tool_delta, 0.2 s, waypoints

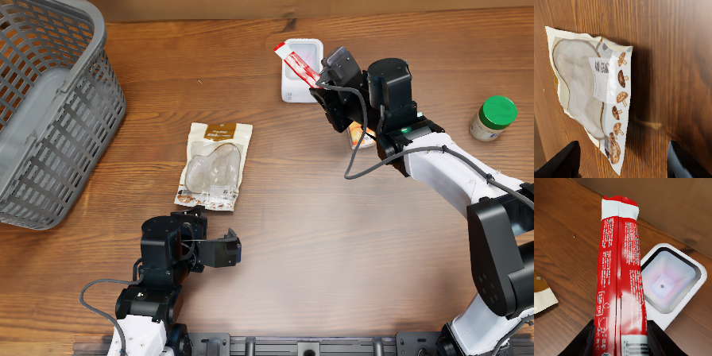R 61 749 446, -60 47 65, 73 -2 68, 30. L -177 844 214, 15 69 71, -9 72 -68, 51. Camera 915, -5 94 33, 100 5 0

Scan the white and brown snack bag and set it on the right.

R513519522482502510495 L491522513499495501501
